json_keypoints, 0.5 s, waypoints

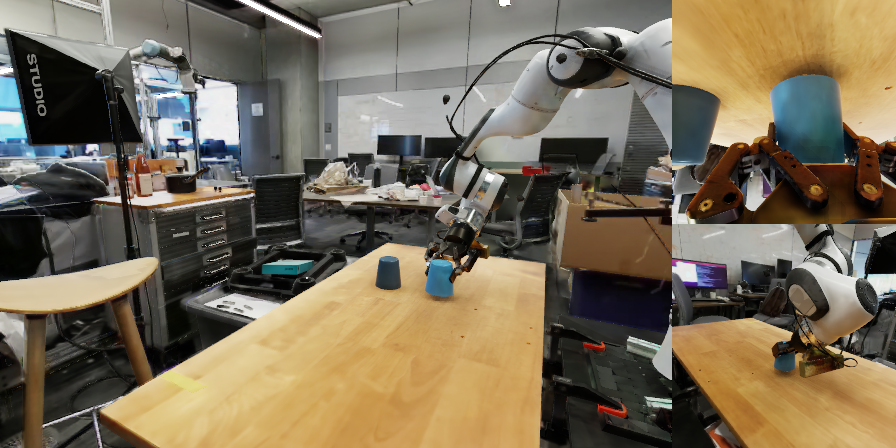R 502 -146 57, 17 74 -65, -97 24 2, 68. Camera 252 812 400, 51 -84 -20, -86 -52 0
{"arm": {"points": [481.6, -234.3, 135.8, 544.9, -156.5, 56.6, 459.5, -135.4, 58.0]}}

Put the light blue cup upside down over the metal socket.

{"arm": {"points": [484.8, -241.7, 117.9, 531.4, -159.8, 39.7, 484.4, -147.3, 39.9]}}
